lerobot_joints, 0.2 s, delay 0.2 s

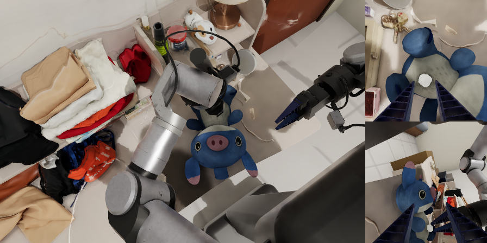R joints -21 -85 60 -108 11 -53 -121, 198 -131 193, -9 96 -26, 23 28 93, 59. L joints -60 31 -45 -93 65 82 112, 378 -26 137, 3 -41 -91, -100 -9 0, 39. Camera 172 228 854, 27 -18 -94, -55 -83 0
{"right_j1.pos": -21.1, "right_j2.pos": -84.7, "right_j3.pos": 59.8, "right_j4.pos": -107.7, "right_j5.pos": 11.5, "right_j6.pos": -53.0, "right_j7.pos": -120.6, "right_grip.pos": 57, "left_j1.pos": -59.6, "left_j2.pos": 30.9, "left_j3.pos": -45.4, "left_j4.pos": -93.5, "left_j5.pos": 65.1, "left_j6.pos": 81.9, "left_j7.pos": 112.4, "left_grip.pos": 38}

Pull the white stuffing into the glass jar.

{"right_j1.pos": -21.1, "right_j2.pos": -84.7, "right_j3.pos": 59.8, "right_j4.pos": -107.7, "right_j5.pos": 11.5, "right_j6.pos": -53.0, "right_j7.pos": -120.6, "right_grip.pos": 58, "left_j1.pos": -59.3, "left_j2.pos": 30.5, "left_j3.pos": -45.6, "left_j4.pos": -92.9, "left_j5.pos": 64.7, "left_j6.pos": 81.3, "left_j7.pos": 112.8, "left_grip.pos": 37}
